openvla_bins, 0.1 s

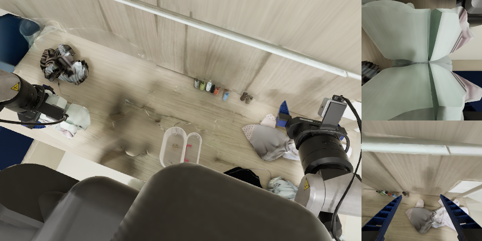R 339 -29 681, 18 -61 77, 97 23 -5, 102. L -444 -24 837, 0 26 96, -34 91 -25, 78. Camera 906, 0 -26 -97

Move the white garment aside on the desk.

128 128 128 128 128 128 255 128 129 129 128 128 128 95
